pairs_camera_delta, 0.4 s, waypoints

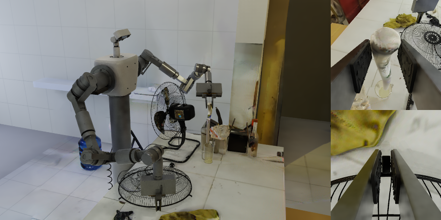R -35 482 1448, 0 94 34, -99 3 -10, 9. L 276 -26 1839, -5 80 -60, -100 -2 6, 29. Camera 998, 0 -94 -34

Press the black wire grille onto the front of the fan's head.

R: rotation rx=+0.0 ry=+0.1 rz=+0.0 grip=-9 | L: position x=+7 y=+9 z=+2 rotation rx=-0.1 ry=-0.2 rz=-0.6 grip=-11
